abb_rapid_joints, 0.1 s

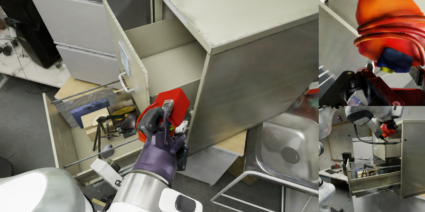R joints -76 -18 4 -97 77 101 -23, 405 -385 702, 98 8 -20, 11 61 78, 62. Camera 156 -453 1107, 51 22 -83, 39 -92 -1
MoveAbsJ [-76.2,-18.3,3.9,-97.0,77.3,100.6,-23.5], vmax, fine, tool0;
g_MoveTo 62.1;

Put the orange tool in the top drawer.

MoveAbsJ [-75.5,-14.9,4.3,-93.1,77.3,99.7,-24.0], vmax, fine, tool0;
g_MoveTo 23.5;
